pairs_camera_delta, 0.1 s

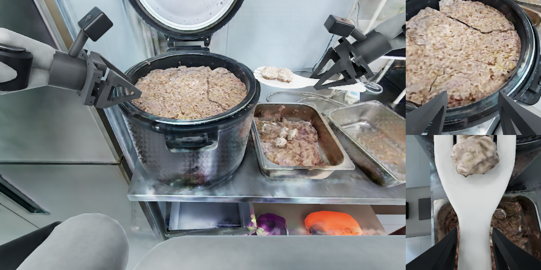R 280 -132 489, -63 47 62, 12 -73 67, 36. L -149 -98 410, 67 6 74, 57 59 -56, 53. Base. Camera 571, 0 -70 -71

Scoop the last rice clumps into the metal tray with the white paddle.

R: position x=+30 y=+0 z=+2 rotation rx=-0.2 ry=+1.6 rz=+1.5 grip=-14 | L: position x=+0 y=+1 z=+0 grip=+1 | base forward=+0 left=+0 turn_left=+0.0
